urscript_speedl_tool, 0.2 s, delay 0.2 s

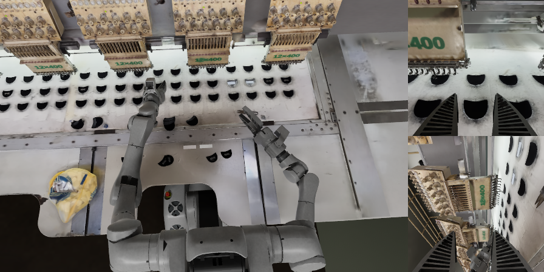R 180 1065 513, -62 -4 78, -8 100 -1, 65. L -243 1169 733, -4 57 82, 100 -1 6, 68. Camera 1214, 0 94 35, 100 0 0

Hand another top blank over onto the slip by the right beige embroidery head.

speedl(in_tool([0.000, 0.000, 0.000, 0.00, 0.00, 0.00]), a=5) # right
rq_move(114) # right
speedl(in_tool([0.043, 0.047, -0.098, 0.00, 0.00, 0.00]), a=5) # left
rq_move(107) # left
